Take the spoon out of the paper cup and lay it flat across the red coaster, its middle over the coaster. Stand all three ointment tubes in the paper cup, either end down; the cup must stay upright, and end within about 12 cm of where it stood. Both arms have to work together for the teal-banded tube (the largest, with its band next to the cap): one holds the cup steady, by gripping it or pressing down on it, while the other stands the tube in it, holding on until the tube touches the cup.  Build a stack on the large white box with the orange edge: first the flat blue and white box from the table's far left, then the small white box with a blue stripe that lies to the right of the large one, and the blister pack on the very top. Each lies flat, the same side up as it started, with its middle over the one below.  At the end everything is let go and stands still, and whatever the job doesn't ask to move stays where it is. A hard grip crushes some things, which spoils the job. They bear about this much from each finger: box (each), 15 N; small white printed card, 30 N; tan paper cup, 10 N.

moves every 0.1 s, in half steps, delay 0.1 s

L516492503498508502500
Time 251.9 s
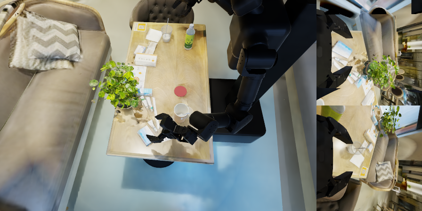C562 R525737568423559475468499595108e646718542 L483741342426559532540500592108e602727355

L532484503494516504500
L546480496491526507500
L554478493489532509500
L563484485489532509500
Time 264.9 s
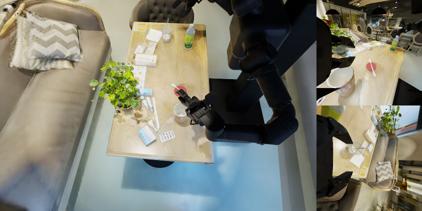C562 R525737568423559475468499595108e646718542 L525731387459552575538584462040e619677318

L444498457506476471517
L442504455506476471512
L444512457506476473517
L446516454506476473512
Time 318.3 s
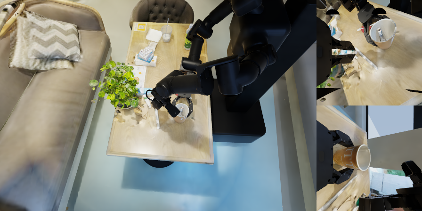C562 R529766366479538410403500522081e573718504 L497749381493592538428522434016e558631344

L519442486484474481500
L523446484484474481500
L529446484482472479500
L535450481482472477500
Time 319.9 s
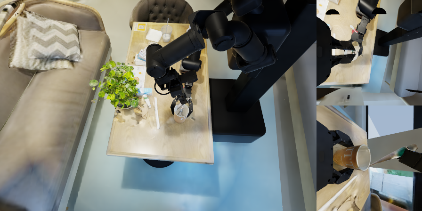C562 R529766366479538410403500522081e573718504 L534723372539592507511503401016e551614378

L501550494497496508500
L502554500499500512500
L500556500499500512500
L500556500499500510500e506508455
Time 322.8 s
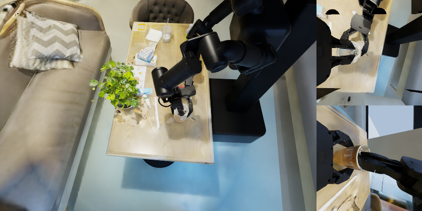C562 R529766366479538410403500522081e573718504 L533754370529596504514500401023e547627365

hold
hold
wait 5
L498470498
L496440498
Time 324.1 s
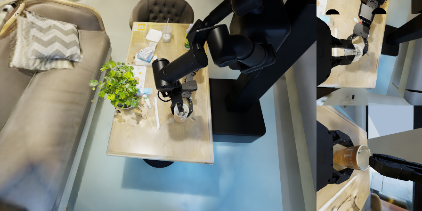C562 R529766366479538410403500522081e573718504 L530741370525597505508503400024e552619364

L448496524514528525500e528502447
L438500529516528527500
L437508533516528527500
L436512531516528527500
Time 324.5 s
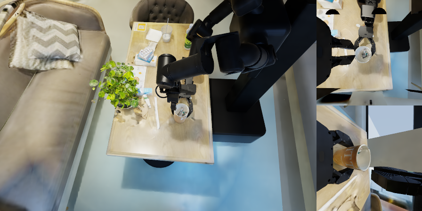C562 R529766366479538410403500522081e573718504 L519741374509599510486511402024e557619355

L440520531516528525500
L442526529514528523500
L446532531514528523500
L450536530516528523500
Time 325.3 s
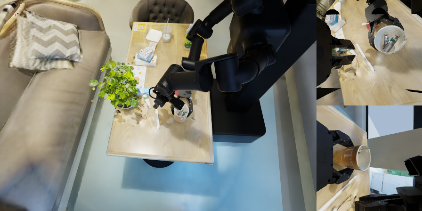C562 R529766366479538410403500522081e573718504 L494753383481593531442515420024e557631344

L470546525514526523500
L476542522514524521500
L489528513509516511500
L489524509507514511500
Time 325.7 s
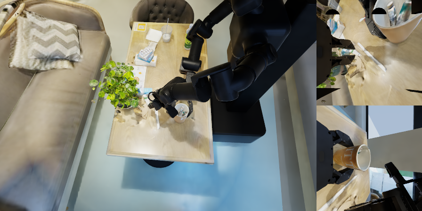C562 R529766366479538410403500522081e573718504 L488761388474587543426511434024e556640341

L483522511509518515500
L489526509509516511500
L494516504504508506500
L494510504505510508500
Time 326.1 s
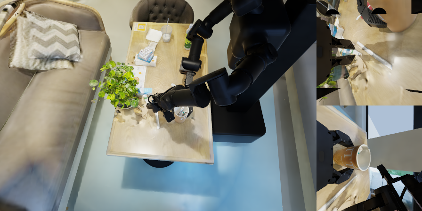C562 R529766366479538410403500522081e573718504 L485765390472582550418507443024e556645340

L493510507507512509500
L494514502507510509500
L494512504505510510500
L496510502504508506500
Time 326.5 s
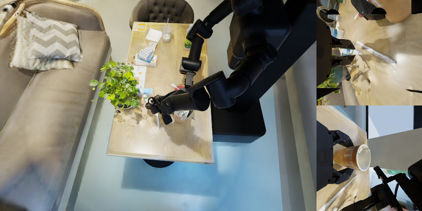C562 R529766366479538410403500522081e573718504 L483767392471578555414503450024e555649339

L498510502504510506500
L496510502505512510500
L500508500504508506500
L502504498
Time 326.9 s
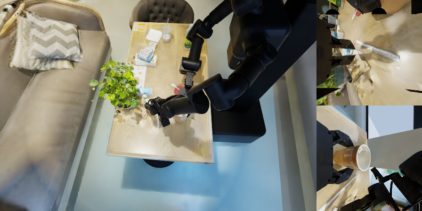C562 R529766366479538410403500522081e573718504 L482769393471575560410500456024e555652339

hold
hold
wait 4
L498512502500506500500
L497526506500514500500
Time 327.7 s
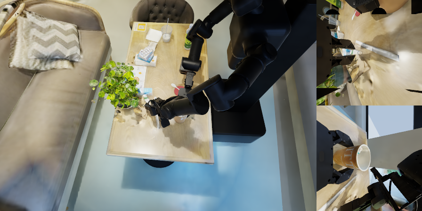C562 R529766366479538410403500522081e573718504 L482769393472574561410500457024e555654339

L497532506498510500500
L495532506
L497522506
L498514504
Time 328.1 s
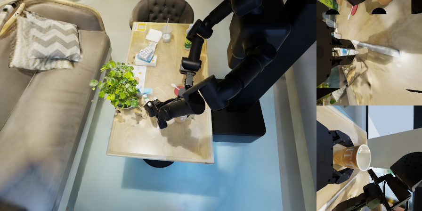C562 R529766366479538410403500522081e573718504 L482774394475574562407500462024e552657341

L498506502500500500492
L498504502500500500492
L498502502500500500486
L498500502500500500488
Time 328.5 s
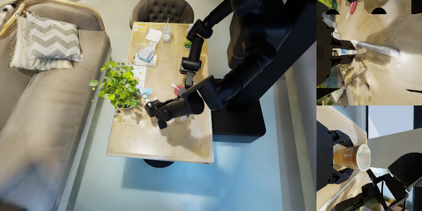C562 R529766366479538410403500522081e573718504 L482776394475574562407500462018e551659342

L500500502500500500489
L500500502500500500490
L500500502500500500494
L500500500500500500494
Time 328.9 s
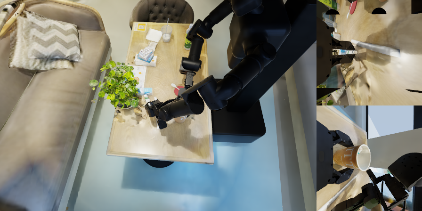C562 R529766366479538410403500522081e573718504 L482776394475574562407500462015e552658342

L505472488500500500494
L510444477
L504438476
L504448482
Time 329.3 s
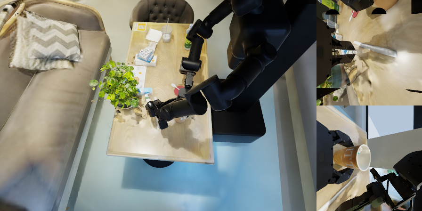C562 R529766366479538410403500522081e573718504 L483770391475574562407500462015e554654339

L503472488
L499488494
hold
hold
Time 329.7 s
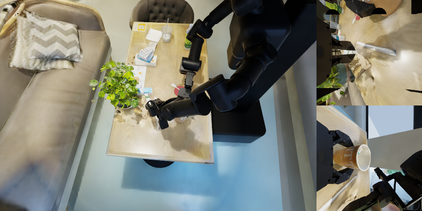C562 R529766366479538410403500522081e573718504 L483765390475574562407500462015e557650337

hold
L504492498497494492490
L508484495495488484490
L510470499492482477490
L514462497490480473490
L518454494490480473490
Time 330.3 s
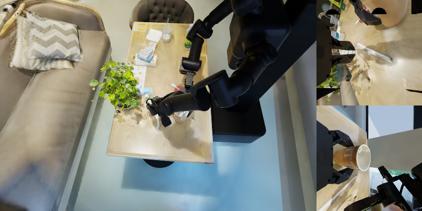C562 R529766366479538410403500522081e573718504 L486762388479580556413511452015e557645339

L521452488488480473490
L525448484486480473490
L525444484486480473490
L525442482486478473490
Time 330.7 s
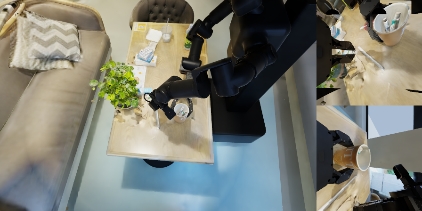C562 R529766366479538410403500522081e573718504 L492752385490588546426524438015e556634345

L522440478484478473490
L524440476484480473490
L526442476482478473490
L530446473482478475490
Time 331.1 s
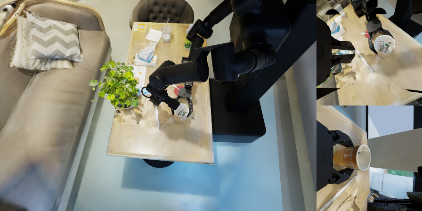C562 R529766366479538410403500522081e572718504 L499741381503594535443530424015e554625354

L534448475482478475490
Re490494501 L540452475480478476490
Re490492501 L542454476480478476490
L548462478478476476490
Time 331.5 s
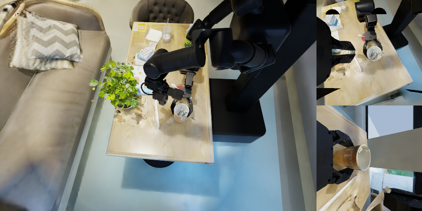C562 R530766366479538410403500522081e572718504 L508731377516596524462529412015e552620363

L552468480478476478490
L558476479478478478490
L562482477478476478490
L563488481476476478490
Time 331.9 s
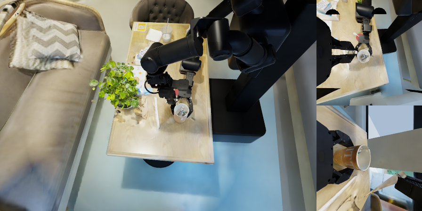C562 R530766366479538410402500522081e571717504 L520725374530594514482520404015e550618372

L563494481474476478490
L553504483474476478490
L545512482474474480490e473530542
L525530486483484489490e481528514
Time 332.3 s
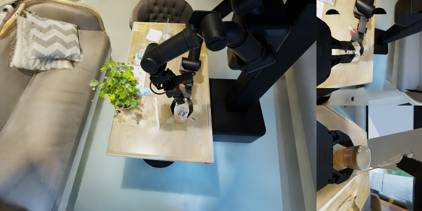C562 R530766366479538410403500522081e571717504 L532724372542591506503505400015e547618382

L511542487494496499490
L502560498498500504490
L502570498
L504556498498500500490e489526467
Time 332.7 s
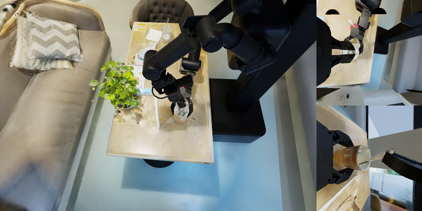C562 R530766366479538410403500522081e571717504 L533733370542591503507500400015e544623383

L502548498500500502490e494522454
L496546504
L500538504
L502532502500500502490
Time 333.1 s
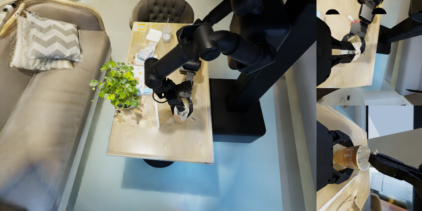C562 R530766366479538410403500522081e571717504 L533743370541591503507500400015e542627378

L496528500e501512466
L502524500e503516460
L501520506
L497516506
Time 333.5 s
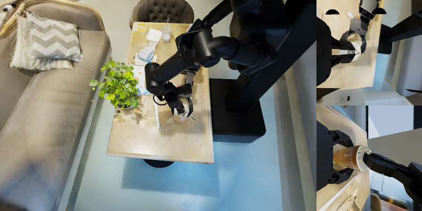C562 R530766366479538410403500522081e571717504 L533748370540592503507500400015e542630373

L498512500
L498512500498500502490e504506480
L498512500e504506476
L501512506
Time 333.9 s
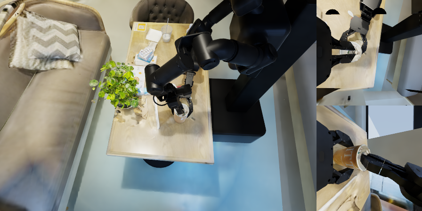C562 R530766366479538410403500522081e571717504 L533750370539592502507499400015e542632372

L498512504
R500500500500500500528 L500508500500500500514
R500500500500500500528 L498504500500500502511
R502496498500500500522 L498502500500500502509
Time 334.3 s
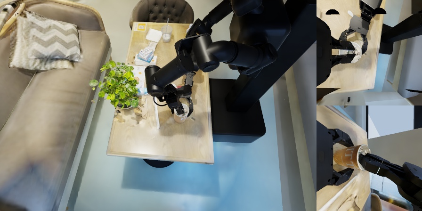C562 R529767366479538410403500522092e571717504 L533752370539592502507500400019e542633370

R502496496500500500510
R502494496
R502496498
hold
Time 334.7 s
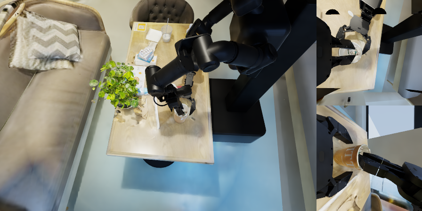C562 R529767366479539410403500523108e571717504 L533752370539592503507500400024e542633370

hold
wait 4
R503472514 L498470500
R506444526 L496438498
R505414538 L488408499500500500515
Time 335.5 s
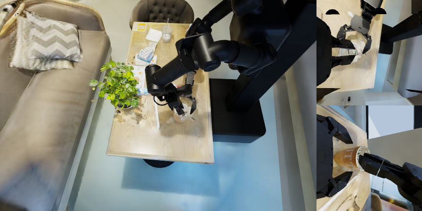C562 R530764368479539410403500523108e570716507 L533748370539592503507500400024e543631370

R508402544 L484394499500500500515e526456494
R505410540 L478402498500500502532e523462492
R505422534e496490543 L478414502502498502525
R504460520e504498522 L486452501500500502517
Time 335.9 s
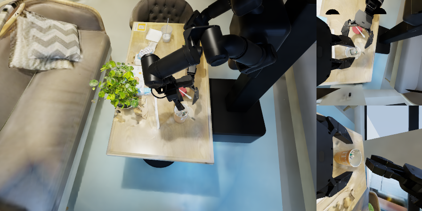C562 R532747376479539410403500523108e567713517 L530729370540592503507500400049e547623369

R501484506 L492484499498500502506
R502504502
hold
hold
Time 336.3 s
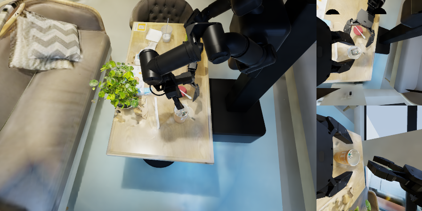C562 R532743377479538410403499523108e567713520 L529725370539592503507500400060e548621370

hold
hold
hold
hold
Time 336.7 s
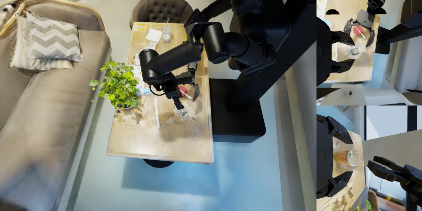C562 R532743377479539410403500523108e567713520 L529725370539592503507500400060e548621370

hold
hold
hold
hold
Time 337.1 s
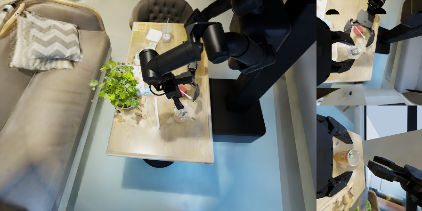C562 R532743377479539410403500523108e567713520 L529725370539592503507500400060e548621370

hold
hold
hold
hold
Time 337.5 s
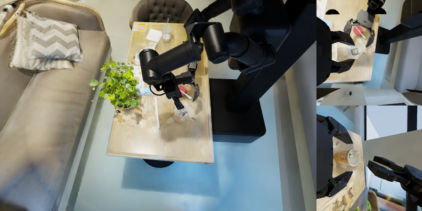C562 R532743377479539410403500523108e567713520 L529725370539592503507500400060e548621370

done
